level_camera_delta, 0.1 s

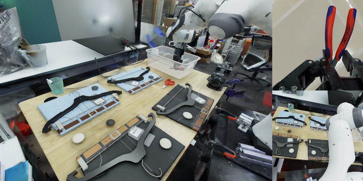R 353 426 996, 1 100 -2, 9 -2 -100, 32. Camera 481, 4 56 83, 100 -7 0

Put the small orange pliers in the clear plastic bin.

R495522511501499501468
